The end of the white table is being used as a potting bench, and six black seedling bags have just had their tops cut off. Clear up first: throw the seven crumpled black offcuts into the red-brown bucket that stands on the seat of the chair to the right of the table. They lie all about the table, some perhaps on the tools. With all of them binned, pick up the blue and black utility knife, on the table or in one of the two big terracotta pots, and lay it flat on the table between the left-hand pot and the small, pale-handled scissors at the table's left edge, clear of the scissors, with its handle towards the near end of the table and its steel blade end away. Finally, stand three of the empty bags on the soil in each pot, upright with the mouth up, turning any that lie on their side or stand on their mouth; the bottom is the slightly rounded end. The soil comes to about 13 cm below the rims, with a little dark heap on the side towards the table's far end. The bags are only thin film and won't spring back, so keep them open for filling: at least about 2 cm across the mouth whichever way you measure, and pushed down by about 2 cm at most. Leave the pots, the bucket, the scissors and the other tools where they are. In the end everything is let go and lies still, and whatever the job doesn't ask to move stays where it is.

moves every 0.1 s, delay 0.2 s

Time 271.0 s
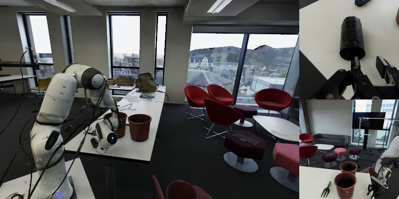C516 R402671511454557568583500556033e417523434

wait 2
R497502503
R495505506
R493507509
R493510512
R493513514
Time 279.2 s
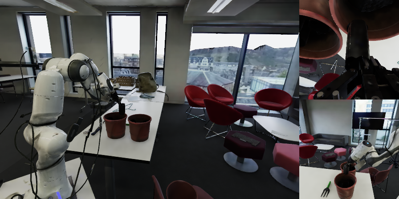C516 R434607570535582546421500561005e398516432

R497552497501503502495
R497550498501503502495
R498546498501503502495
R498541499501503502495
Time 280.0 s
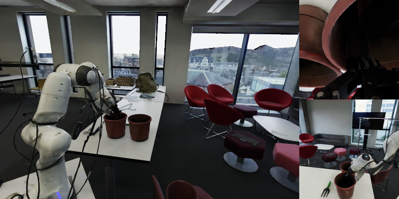C516 R434635568535583544421501561005e402523442

R500511503502503501495
R500508504502503501495
R500508503502502501495
R500506503502502501495
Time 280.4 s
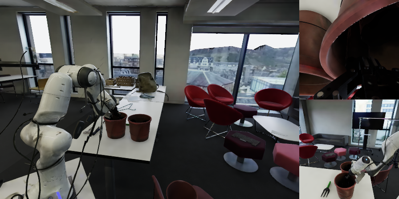C516 R434639568535583544421501561005e402525444

R500507502502503501495
R500507502503503501495
R500505502503503501495
R500503502502503501495
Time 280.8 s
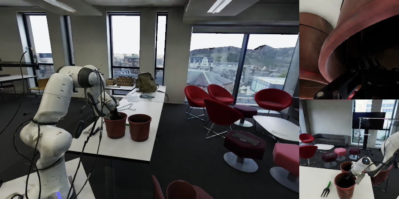C516 R433642567535583544420501561005e402526445

R499502502502503502495
R500502502502503502514
R500503502502503502514
R499503502501503502513
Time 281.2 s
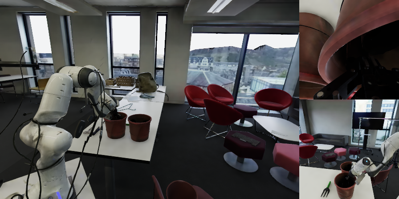C516 R433642567535582545421501561006e402526446

R500502502
R500500503
R500499503
R500499502
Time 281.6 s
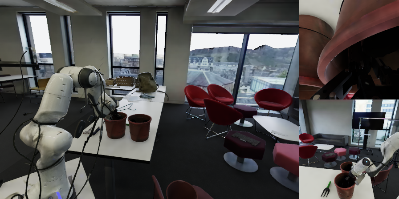C516 R433643567535582545421500562019e402526446

hold
hold
hold
hold
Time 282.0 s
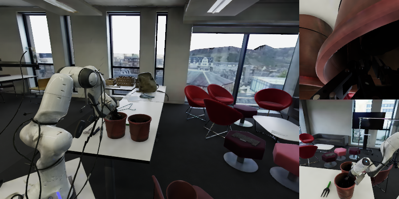C516 R434643568535582545422499563019e402526446

R491479489
R483459479499500501500
R482437471494499504540
R485422462488499506540
R493439463488498504540
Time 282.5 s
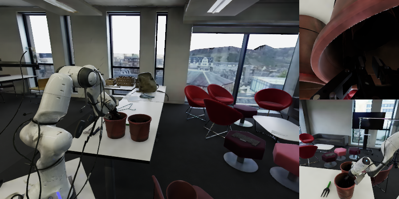C516 R430636569532583545423495564022e400523442

R496439462485497506540
R497441463482496509540
R498449468482496510536
R499453477486496508526
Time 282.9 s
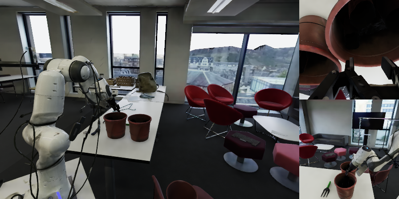C516 R428617562525590535424496565060e396516432

R500472484491496504516
R500488488494497502507
R500498490495497501500
R501501491496497501500
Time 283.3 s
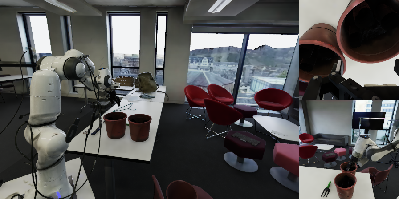C516 R427605558519594527424497565086e394513427

R501500492496497501500
R502500493497497501500
R502499495498498500500
R501498496
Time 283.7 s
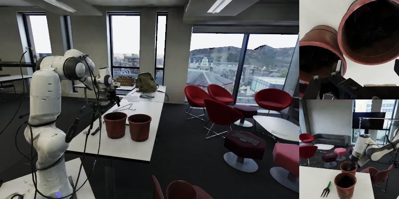C516 R427605556518595525423498563086e394513427

R500498497
R499498498
R500498498
R500499499
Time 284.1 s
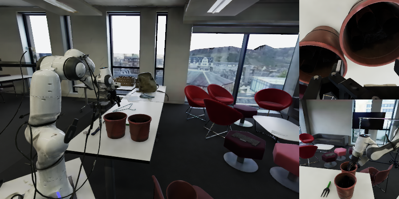C516 R427605556518595524422499563086e395513427

hold
hold
hold
hold
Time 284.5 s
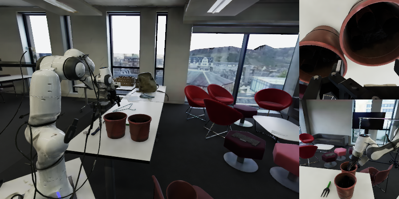C516 R427605556518595524422499563086e394513426

hold
hold
hold
hold
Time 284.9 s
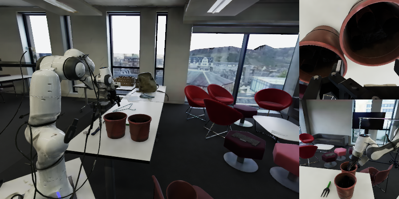C516 R427605556518595524422499563086e394513426

hold
hold
hold
hold
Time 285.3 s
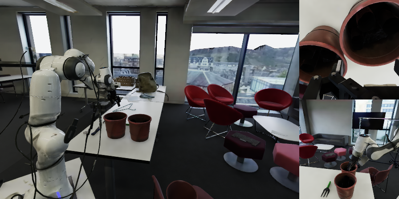C516 R427605556518595524422499563086e394513426

hold
hold
hold
hold
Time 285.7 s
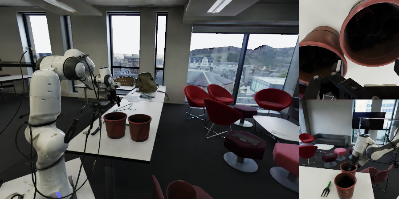C516 R427605556518595524422499563086e394513426

done
